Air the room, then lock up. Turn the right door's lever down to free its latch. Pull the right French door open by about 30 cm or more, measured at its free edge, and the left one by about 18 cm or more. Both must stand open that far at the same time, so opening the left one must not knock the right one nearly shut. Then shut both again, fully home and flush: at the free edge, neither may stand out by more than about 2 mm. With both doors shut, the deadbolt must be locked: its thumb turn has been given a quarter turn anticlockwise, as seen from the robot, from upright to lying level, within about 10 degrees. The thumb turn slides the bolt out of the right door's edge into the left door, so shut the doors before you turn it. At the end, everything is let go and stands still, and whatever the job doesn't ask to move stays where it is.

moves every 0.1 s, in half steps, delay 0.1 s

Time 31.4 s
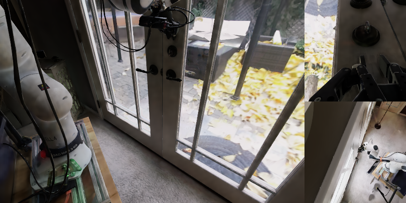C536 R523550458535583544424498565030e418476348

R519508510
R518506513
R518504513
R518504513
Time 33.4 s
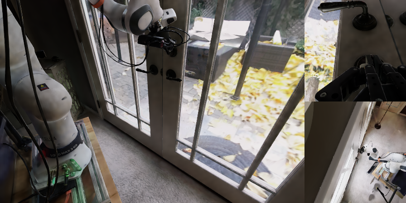C536 R521569455536583542424500565010e421477351

R499502498500496500490
R499500498499496496490
R500498500495498493490
R500500500488498485490
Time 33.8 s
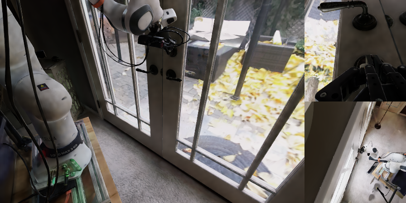C536 R521569455536583542423501564010e421477352

R500500500480498475490
R502500499475500469490
R501498497474502465490
R501498497471502462490
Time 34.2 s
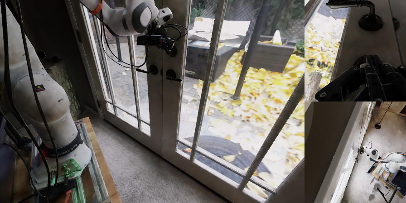C536 R521569455547582533423519561010e420477352

R501498497468504461490
R501498497463504454490
R501498497458506450490
R501496497455506444490
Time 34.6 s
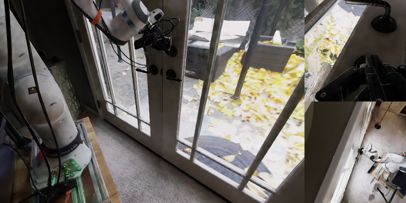C536 R521569455564574520430546555010e419477355

R501496497454506440490
R501496497453504438490
R501496497455504438490
R501494497455504438490
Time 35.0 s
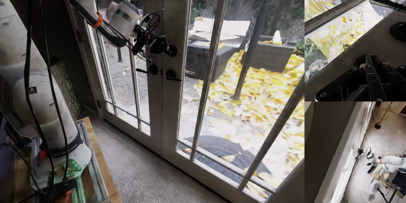C536 R521569455581558505445573541010e420478359

R501494497455502436490
R501494497455502436490
R499494498455502436490
R500494500460502440490
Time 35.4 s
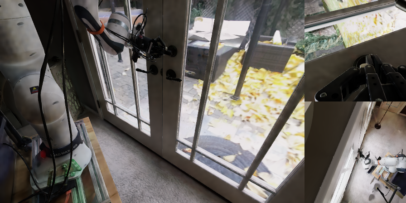C536 R522568454596527493475595516010e426480368

R500494500464502445490
R500494500476500458490
R500496500484500468490
R498496501493500481490
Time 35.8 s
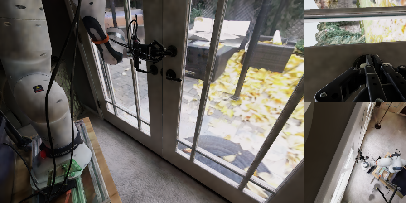C536 R522568454599503490497600499010e431484375

R498496501498500488490
R498496501501500491490
R498496501502500493490
R498496501502498493490
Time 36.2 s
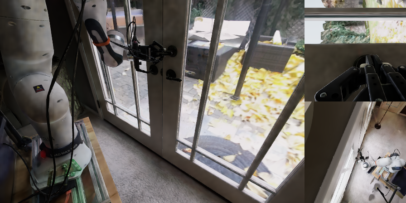C536 R522568454599501490499600497010e432485377

R495498498501500497540
R492500496500500500540
R481500490501500502540
R473498485501500502540
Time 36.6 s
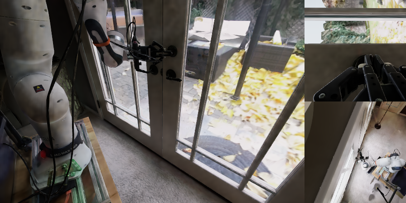C536 R521569454599501490499600496018e432485377

R457488478503500501540
R446482471504500499540
R433472459506500498540
R423466450507500495540
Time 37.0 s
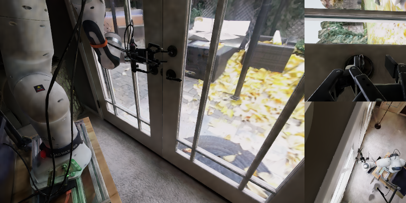C536 R516572452599503490497600494058e430484377

R432464451507500495532
R443462455509500495522
R464464467509502495514
R479466474509502495505
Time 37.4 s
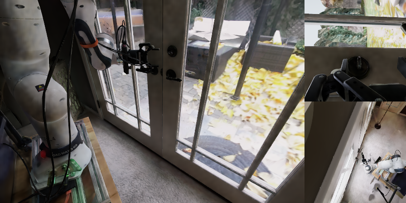C536 R507572448600503491497600494090e426482374

R490468480509502495500
R494472483509502496500
R494472485509502496500
R495472487507502497500
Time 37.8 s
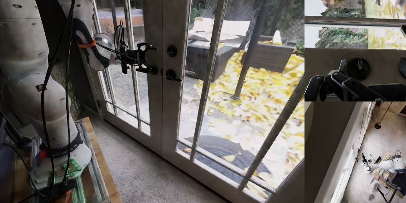C536 R507571447600502491497600494089e425482373

R493474488507502497500
R495482491
R496490495
hold
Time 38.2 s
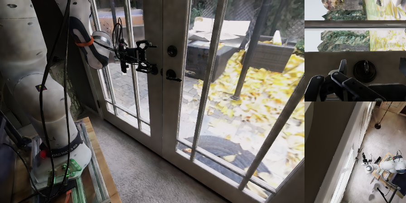C536 R506567445599501490499600498089e423481371

R501504502
R501508504
R501506504
R501506504
R501506504
R501506504
R501506504
R501506504
R501506504
R501506504
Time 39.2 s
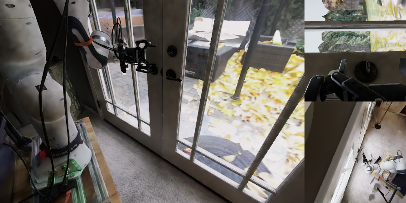C536 R506567445599501490499600498089e422480370

R501504504
R501502504
R504500505
R503500503
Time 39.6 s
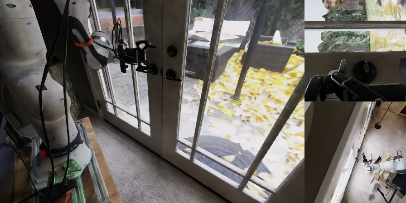C536 R506568445599501490499600497089e422481371

R503500503
hold
hold
hold
